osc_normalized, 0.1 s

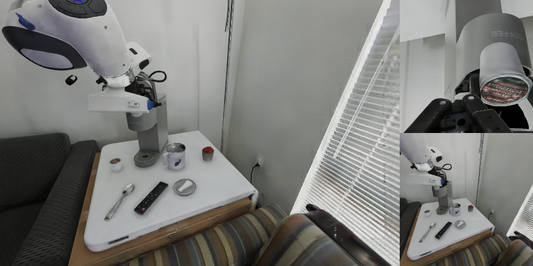R 671 113 331, 54 49 -68, -64 76 4, 49. Camera 338 -370 500, 76 48 -45, 55 -83 3

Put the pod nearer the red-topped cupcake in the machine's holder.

[0.019, 0.015, 0.004, 0.010, -0.013, 0.000, 0.82]
